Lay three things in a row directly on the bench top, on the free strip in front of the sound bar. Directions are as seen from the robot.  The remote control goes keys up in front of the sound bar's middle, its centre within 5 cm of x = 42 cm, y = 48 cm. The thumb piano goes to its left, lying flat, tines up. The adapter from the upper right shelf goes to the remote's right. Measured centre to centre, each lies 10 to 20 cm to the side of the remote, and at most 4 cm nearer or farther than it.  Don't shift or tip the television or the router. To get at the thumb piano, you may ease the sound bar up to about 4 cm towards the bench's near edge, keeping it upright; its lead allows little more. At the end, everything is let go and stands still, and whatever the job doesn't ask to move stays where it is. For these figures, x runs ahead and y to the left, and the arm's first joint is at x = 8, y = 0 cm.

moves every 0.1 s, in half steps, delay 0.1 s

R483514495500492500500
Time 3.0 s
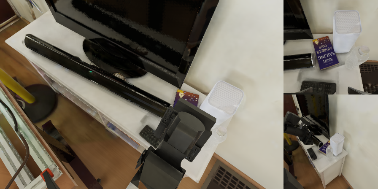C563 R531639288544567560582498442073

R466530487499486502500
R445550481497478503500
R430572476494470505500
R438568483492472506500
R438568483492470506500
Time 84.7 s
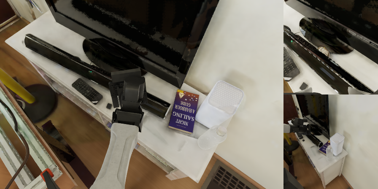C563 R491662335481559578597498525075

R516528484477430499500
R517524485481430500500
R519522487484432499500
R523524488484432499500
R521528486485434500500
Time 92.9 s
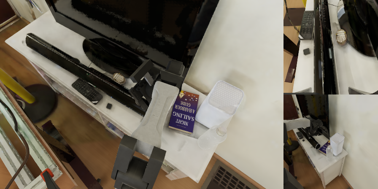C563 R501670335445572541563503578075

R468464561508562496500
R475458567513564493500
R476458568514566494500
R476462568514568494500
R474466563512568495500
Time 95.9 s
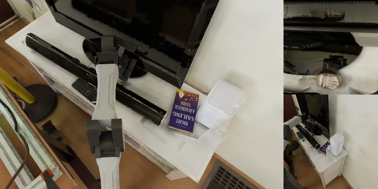C563 R476679368517583554589510456075

R490510499
R490510499
R490510499
R492512500
R498512499
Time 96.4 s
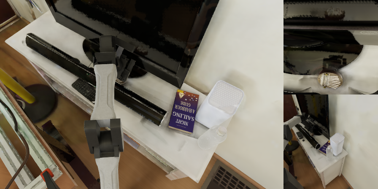C563 R475679368518582554588510454075

R503510499
R506508500
R504506499
R504506499
R504504499
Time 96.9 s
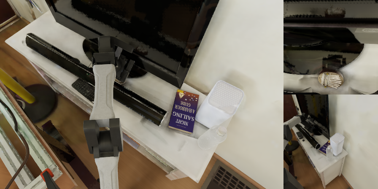C563 R474680368519583553588509454075

hold
R501496504
R499496504
R499496504
R501496504
R501496504
R499496504
R499496504
R499496504
R499496504
R499496504
R499496502
R499496502
R499494502
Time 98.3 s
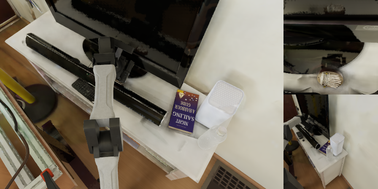C563 R474681368519583553588509454075

R500494500
R500496500
R500496500
R501504504
R503512509
R505516512
R505520512
R504522508
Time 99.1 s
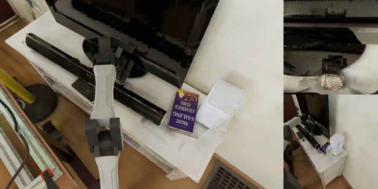C563 R474682370519582553588509454075

R505520506
R505518506
R506518508
R506516506
R505512504
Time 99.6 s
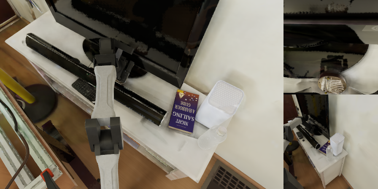C563 R474685370519583553588509454075

R505504504
R505502504
R505504504
R506504502
R506504502
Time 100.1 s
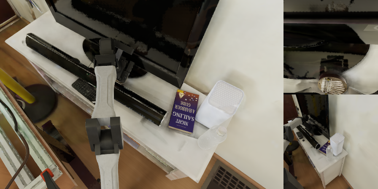C563 R474685371519582553588509454075

R504504499
R505502497
R501502496
R499502496
R497502495
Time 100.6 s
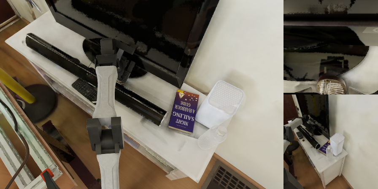C563 R475686371519582554588510454075

R497502495
R499502496
hold
R498494499
R500494500
R499492502
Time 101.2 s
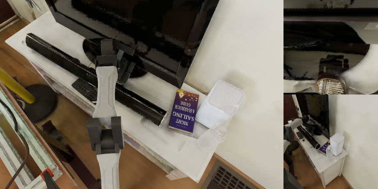C563 R475687370519583552588509454075

R499486504
R499486504
R499486504
R499486504
R499486504
R499486504
R499486504
R498490506
R498492508
R498498508
R499510504497498501500
